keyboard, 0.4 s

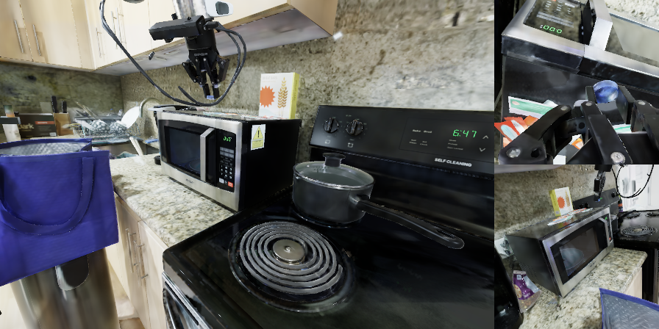R -102 -27 601, 16 93 33, -92 1 40, 26. Camera 329, 1 29 96, 100 -5 0

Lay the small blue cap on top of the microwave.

> d12 f15 w24 x26
